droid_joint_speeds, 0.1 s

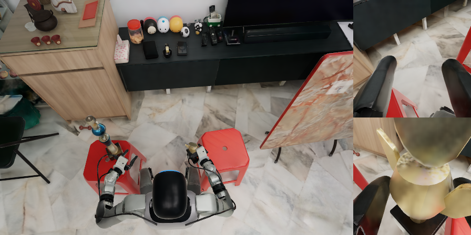R joints -1 -36 14 -10 26 15 10, 326 -122 189, 83 43 -35, 47 -88 6, 60. L joints 13 49 -4 3 -31 -12 -29, 291 229 214, 84 -45 -30, -52 -83 -20, 46. Camera -100 -35 1316, 49 1 -87, -2 -100 -2

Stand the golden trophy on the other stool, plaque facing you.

[-0.44, -0.18, 0.40, 0.24, -0.06, -0.25, 0.88, 0.73, -0.53, 0.17, -0.34, 0.27, 0.18, -0.11, -0.82, 0.38]
